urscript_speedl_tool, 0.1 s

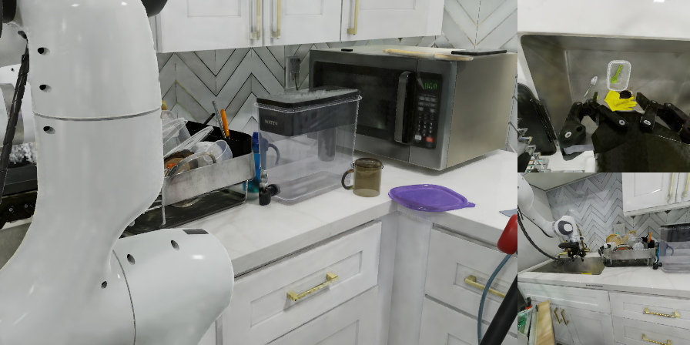R -436 430 885, -1 100 0, -75 -1 -66, 87. Camera 474, 0 30 95, 100 0 0

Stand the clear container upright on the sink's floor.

speedl(in_tool([-0.003, -0.002, 0.007, 0.00, 0.00, 0.00]), a=5)
rq_move(1)
